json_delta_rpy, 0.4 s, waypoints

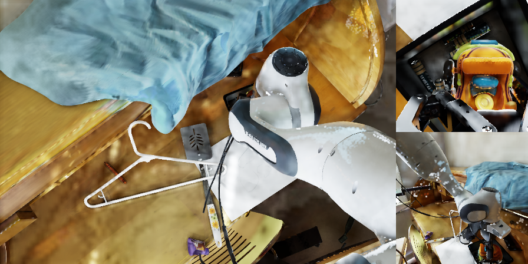R 598 -83 50, 1 -1 -100, 49 87 0, 69. Camera 401 183 968, 21 -8 -97, -36 -93 0

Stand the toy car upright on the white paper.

{"arm": {"position": {"x": -0.3, "y": 1.7, "z": -0.5}, "rotation": {"roll": 0.4, "pitch": 0.2, "yaw": 0.1}, "grip": 0.27}}
